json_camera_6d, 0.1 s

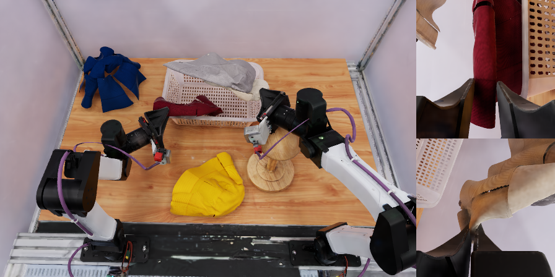R 154 -127 871, -66 -44 61, -37 -53 -77, 6. L -132 -75 964, 84 -45 29, 1 56 83, 27. Camera 951, -2 -51 -86
{"right": {"position": [0.154, -0.127, 0.871], "rotation": [-0.656, 0.731, -0.188, -0.365, -0.526, -0.768], "gripper": 0.006}, "left": {"position": [-0.132, -0.075, 0.964], "rotation": [0.536, 0.696, -0.477, 0.013, 0.558, 0.830], "gripper": 0.027}}

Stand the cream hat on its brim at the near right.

{"right": {"position": [0.161, -0.143, 0.853], "rotation": [-0.690, 0.712, -0.132, -0.348, -0.485, -0.802], "gripper": 0.000}, "left": {"position": [-0.133, -0.064, 0.985], "rotation": [0.559, 0.687, -0.465, -0.012, 0.568, 0.823], "gripper": 0.000}}
